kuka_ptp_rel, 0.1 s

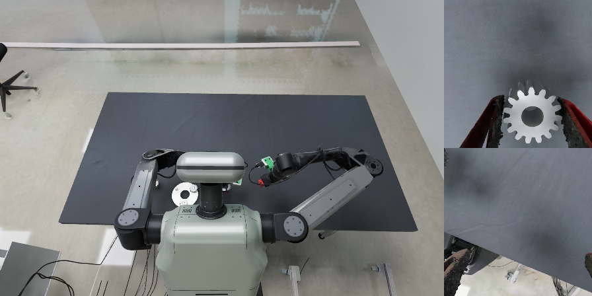R joints 50 118 -19 0 -88 78, 234 -254 238, 13 4 -99, 37 -93 1, 92. L joints -17 172 -63 26 83 -8, 275 -61 76, -6 -25 -97, -98 19 1, 42. Camera -156 -33 1198, 51 0 -86, -1 -100 0

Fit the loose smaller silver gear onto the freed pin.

L: PTP_REL {A1 -0.45, A2 0.01, A3 0.23, A4 -0.28, A5 -0.04, A6 -0.22}
L: GRIP(0.0)
